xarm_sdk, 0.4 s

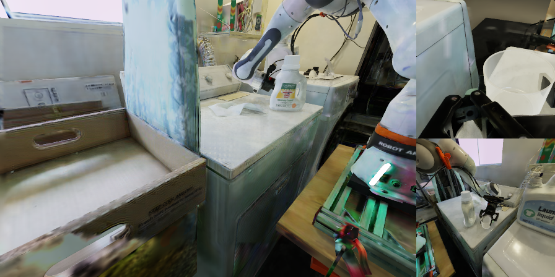R 416 -290 41, -85 -41 -33, -44 90 1, 63. Camera 49 639 247, 66 -59 -46, -67 -74 -1
arm.set_servo_cartesian([416.4, -290.3, 41.3, 178.6, -70.5, -152.5])
arm.set_gripper_position(610)

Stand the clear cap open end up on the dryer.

arm.set_servo_cartesian([412.3, -284.1, 31.2, 179.9, -70.9, -155.7])
arm.set_gripper_position(221)
